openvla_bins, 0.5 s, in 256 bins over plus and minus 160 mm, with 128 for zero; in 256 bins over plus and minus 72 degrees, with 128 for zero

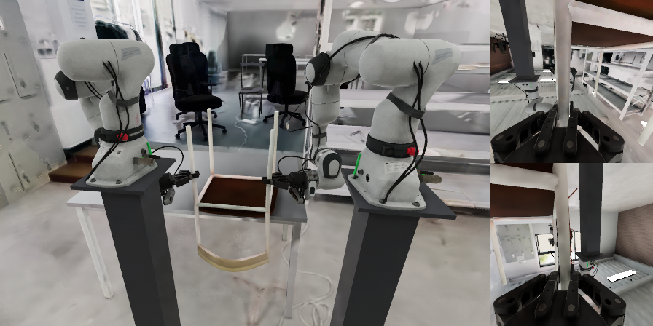R 90 76 1151, -99 0 -15, 14 36 -92, 22. L -219 51 1201, 97 -23 1, -9 -36 93, 24. Camera 1476, 0 -91 -42

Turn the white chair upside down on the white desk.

128 129 128 128 128 128 203 127 129 127 128 128 129 212
